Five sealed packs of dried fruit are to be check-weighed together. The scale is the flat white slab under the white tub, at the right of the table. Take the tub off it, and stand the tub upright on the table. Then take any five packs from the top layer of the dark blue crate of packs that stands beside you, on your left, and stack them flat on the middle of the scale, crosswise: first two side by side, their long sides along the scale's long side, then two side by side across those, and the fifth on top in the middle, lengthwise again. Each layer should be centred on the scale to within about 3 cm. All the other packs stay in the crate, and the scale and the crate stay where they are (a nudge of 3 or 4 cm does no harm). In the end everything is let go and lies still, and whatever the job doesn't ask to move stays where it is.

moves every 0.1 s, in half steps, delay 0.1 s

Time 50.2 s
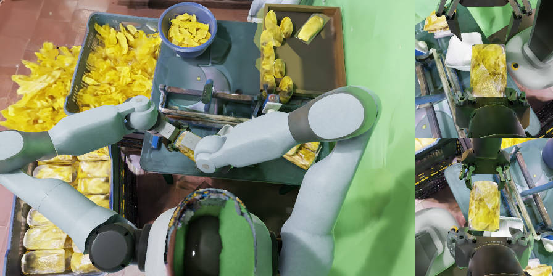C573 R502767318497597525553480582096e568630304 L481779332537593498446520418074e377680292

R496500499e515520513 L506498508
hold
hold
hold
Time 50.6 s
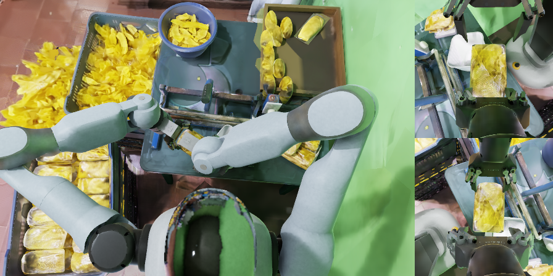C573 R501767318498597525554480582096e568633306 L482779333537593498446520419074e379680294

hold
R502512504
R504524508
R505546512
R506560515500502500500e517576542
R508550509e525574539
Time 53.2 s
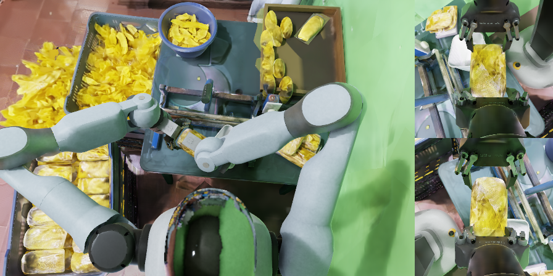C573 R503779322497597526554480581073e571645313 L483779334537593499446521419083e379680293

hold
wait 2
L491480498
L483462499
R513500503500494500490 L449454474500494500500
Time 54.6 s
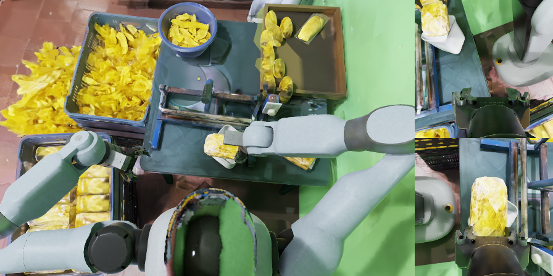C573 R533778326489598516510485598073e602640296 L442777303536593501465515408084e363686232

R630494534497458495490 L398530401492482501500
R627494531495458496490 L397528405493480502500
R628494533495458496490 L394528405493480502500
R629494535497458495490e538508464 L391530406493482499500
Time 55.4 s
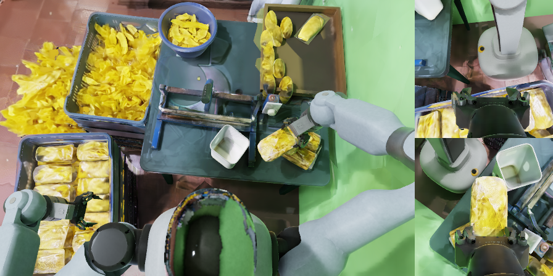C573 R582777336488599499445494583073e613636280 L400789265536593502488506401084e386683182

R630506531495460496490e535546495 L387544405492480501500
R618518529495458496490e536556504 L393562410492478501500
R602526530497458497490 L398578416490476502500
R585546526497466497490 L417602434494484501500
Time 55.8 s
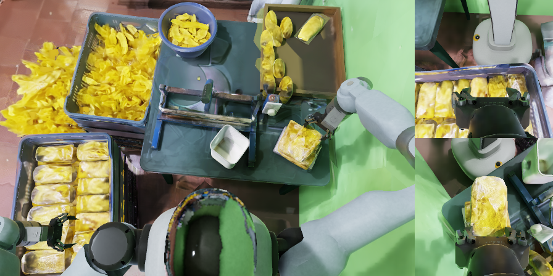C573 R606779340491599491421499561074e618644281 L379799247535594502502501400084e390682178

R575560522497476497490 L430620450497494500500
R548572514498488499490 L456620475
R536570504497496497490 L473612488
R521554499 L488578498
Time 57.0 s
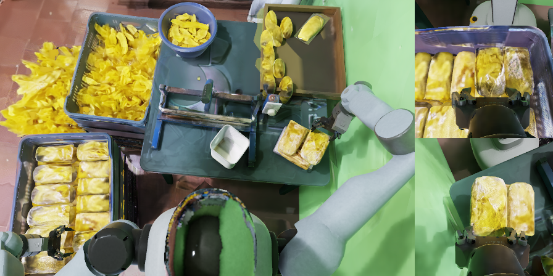C573 R619798343494599488413500549074e612654295 L366830238535594502506500400084e384699186

hold
R500508503 L503512497500498500500
R500518503 L506524492
R498528499 L509528495500496500500
R500528497498498499490 L508526499e492500509
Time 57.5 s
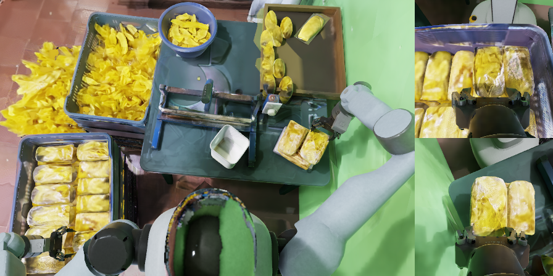C573 R619800344494599489413500549074e612656296 L366833237535594502507499400084e384700186

R498528499 L509524502e489496514
R499528502 L507524498
R500526500 L508522496
R500524500 L507520504
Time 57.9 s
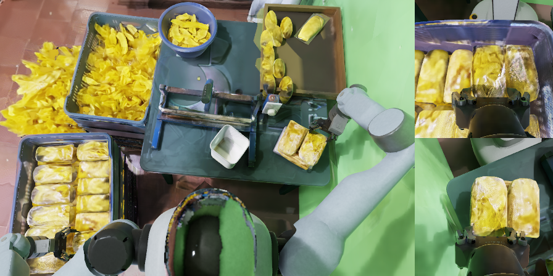C573 R619805344494599489413500549074e611659298 L368838237535594502508499400084e383701188

R500514500e488504511 L505512504e492498509
R498506499e490498510 L502506501e491492508
hold
hold
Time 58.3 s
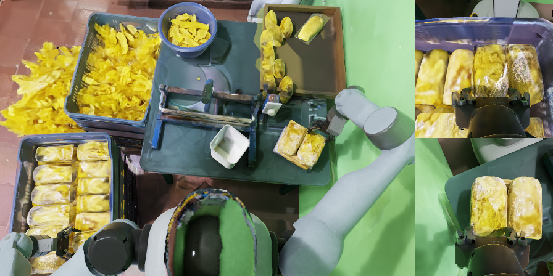C573 R618808344494599489412500548074e610661300 L369840238535594503508500400084e382702189

hold
hold
R501500498501500498514 L500500500500500500460
R501500498501500498510 L500500500500500500460
R500500497500500500508 L500500500500500500460
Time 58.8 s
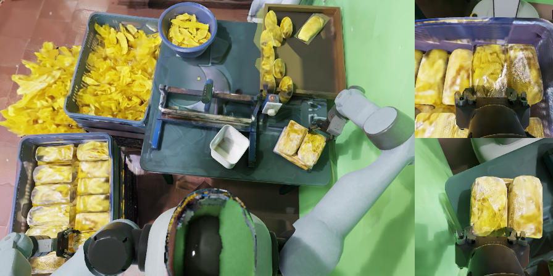C573 R619807344495599489413500549078e610661300 L369840238535594503508500400075e382702189

L500500500500500500460
L500500500500500500460
L500500500500500500460
hold
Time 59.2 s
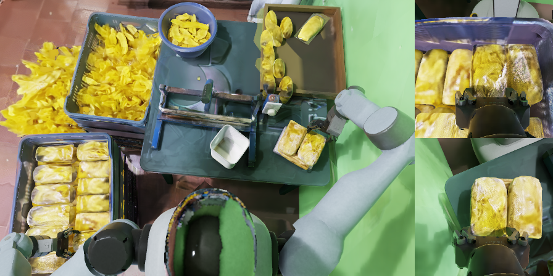C573 R619807344495599489413500549082e610660299 L369840238535594503508500400074e382701189

R502490501 L499480502
R502478501 L497460500
R496446505500504500500 L495416503
R489422507502508501500 L495382503
R468410507506522502500 L493362505e513396475
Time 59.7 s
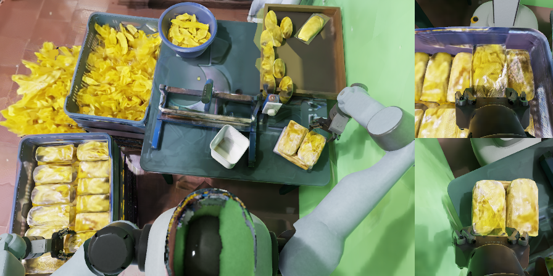C573 R619800344495599489414501550082e610655297 L368828237535594503510499400074e382693187

R449408499505536504500 L498358506e524406471
R431416490505540504500e514434442 L521366525502506501490
R425422490506538502500e520444434 L544376544504508501490
R406436482506540505500 L578404569506516499490e534494468
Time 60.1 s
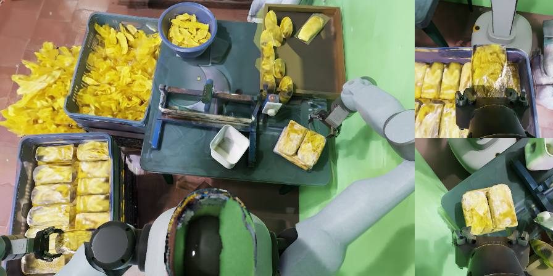C573 R609783344492600495429498571082e610641289 L369801240534594503509500400074e387677181

R399444482505538504500 L596428579506522499490e523524475
R395456474505536504500e503464458 L614454601510522498490
R393466469505536504500e507474459 L615470599508522499490
R384478467503534505500 L619482595508522499490
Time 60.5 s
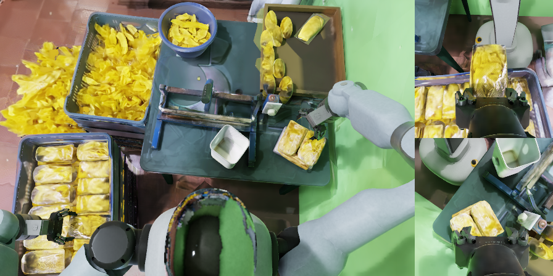C573 R591773341489599502454493588082e610632280 L387789256535594502497503400074e388677179

R384484467503530503500 L617484593508522499490e459534541
R386490466506532502500 L620486593507522498490e449536559
R387494464505532504500e503504500 L619486592507522498490
R387496462503532503500e505514509 L617486591508522499490
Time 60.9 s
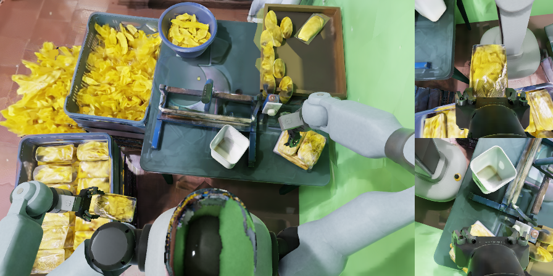C573 R569770336489599509478488597082e609629278 L409786275535594501484507402074e379682191

R384496465505532504500 L617486591508520499490
R385496463503532503500 L618486589507520498490
R388496463503532503500 L617486588507520498490
R388498463503532503500e454506556 L614486588507520498490
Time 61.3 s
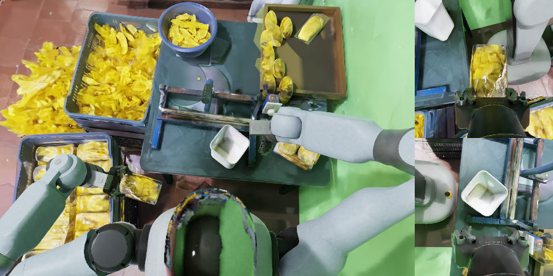C573 R547769331491598516505485599082e607632283 L432784293536593501472512405074e367686217

R390498461503532503500e437502565 L611486588507520498490
R391496465504530501500 L607488590507520501490
R391496465504530501500 L606488592507520501490
R396498466504530501500 L606488592507518501490
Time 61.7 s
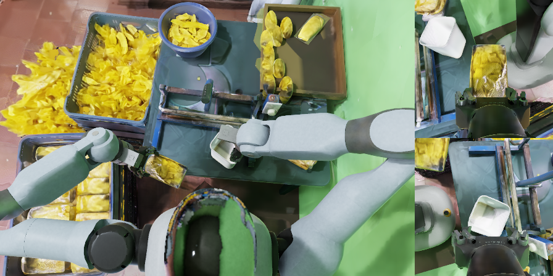C573 R525768325494598521531482593082e594633295 L456782311537593499459516410074e363683254

R398498470506530502500e368472542 L605488596507516501490
R415496477504524501500e385476527 L592488586507516501490
R432494488504518501500 L580490576506514499490
R454496496503512503500 L554494554504508498490
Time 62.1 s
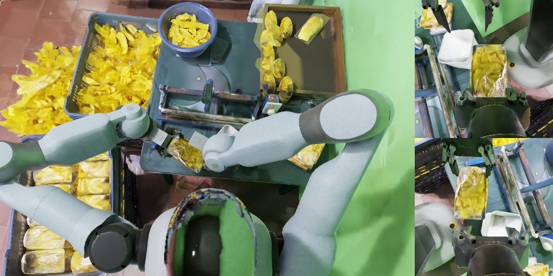C573 R508768318497597523548481585082e574630303 L474780326536593499449519416074e373680284

R470498496502506501500 L536496538504504498490
R486498499e501520514 L514498517
R493498499e510520513 L508496506
Le503492503
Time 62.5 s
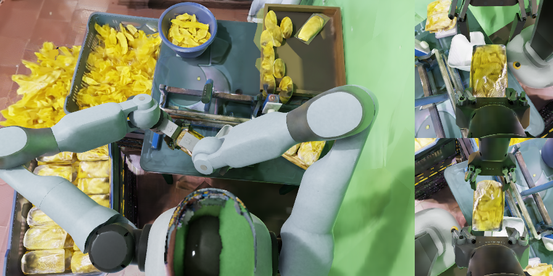C573 R502767318498597526554479582082e568631305 L482779333537593499445521419074e379679294

hold
L500496503
L502496501
hold
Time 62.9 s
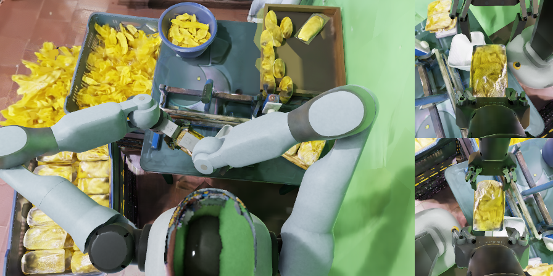C573 R502767318498597525554480582082e569632306 L482779334537593499446521419074e379679294

hold
hold
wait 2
R499514504500502500518
R500526510503502500518
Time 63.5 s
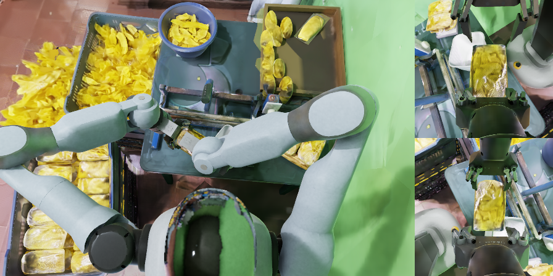C573 R501767318498597525554480582084e569633307 L482779334537593499446521419074e379678294

R500544516503500500513e505556535
R502558517e514576543
R501550511
R501532508
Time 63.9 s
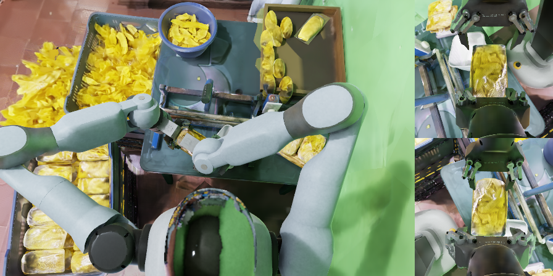C573 R501775320498596527554479582100e569642312 L482779334537593499446521419074e379678294

R499512507
R502506501e508516506
Re509512505
hold
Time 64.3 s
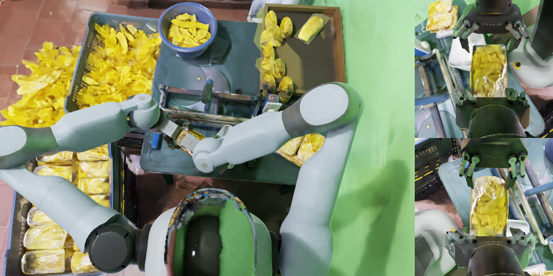C573 R502779322498596526554479581100e570646314 L482779334537593499446521419074e379678294

hold
hold
R499500502500500500460
R499500502500500500460
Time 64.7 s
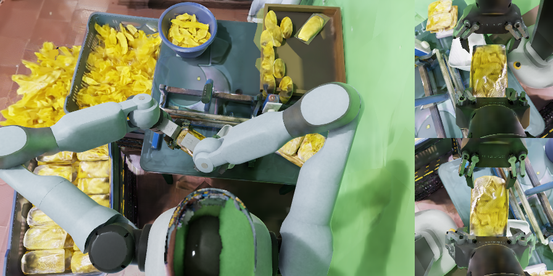C573 R502779321498596526554479581100e570647314 L482779334537593499446521419074e379678294

R500500500500500500460
R498500499500500500460
R498500499500500500460
R498500499500500500460
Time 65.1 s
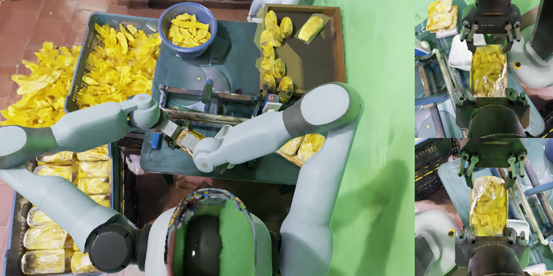C573 R502779322498596526554479581074e570647314 L482779334537593499446521419074e379678294

hold
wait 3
L500500500500500500518
L500500500500500500518
L500500500500500500515
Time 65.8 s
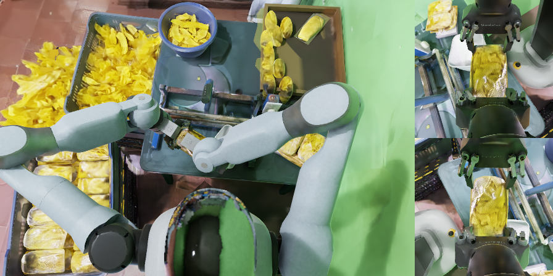C573 R502779322498596526554479581074e570647314 L482779334537593499446521419079e379678294

L499500502500500500506
hold
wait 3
L492484501
L486468501
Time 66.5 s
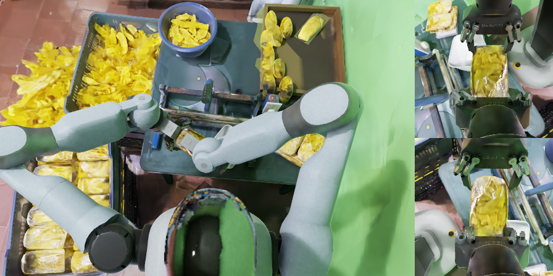C573 R501779321498596526554479581074e570647314 L482778334537593499446521419090e378678292

R519500502 L451448496
R537498505e552508491 L420440491
R580498506496498502490e597502470 L390460490
R609498506493498502490 L378484485
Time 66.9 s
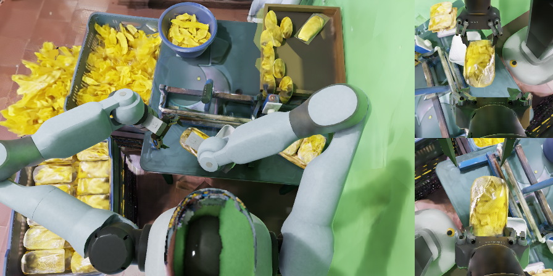C573 R507778323497596526554480582074e578647312 L470769333537593499446521419090e372677281

R635496509492500501490 L385500483
R633494511493498502490 L402500487
R638496512493500502490e612478401 L434500492
R636496511493500502490e592474397 L457500496
